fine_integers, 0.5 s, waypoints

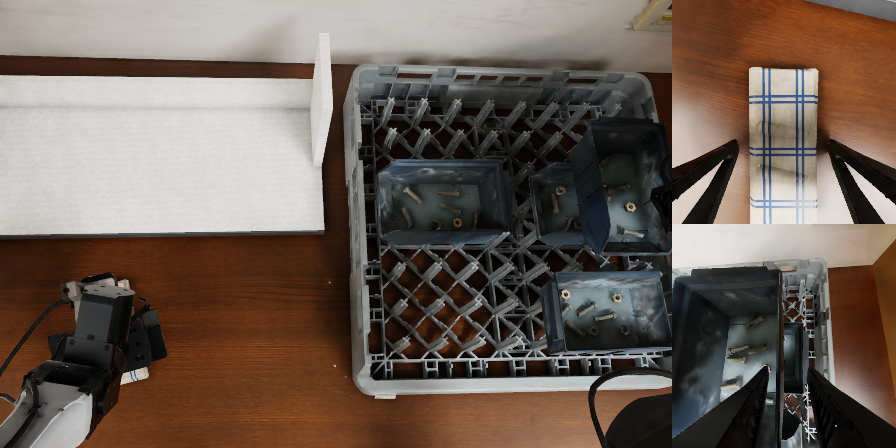R 439 -522 221, 57 6 -82, -1 -100 -8, 42. L 305 223 15, 40 11 -91, 26 -97 0, 92. Camera 150 9 953, 32 -11 -94, -4 -99 10
43851,-52189,22054,-29253,541,-9159,4184,30537,22277,1467,-29892,-3888,-6481,9200

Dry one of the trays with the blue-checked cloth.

43701,-52085,21825,-29239,588,-9012,0,30283,22282,1461,-29900,-3833,-6383,9200
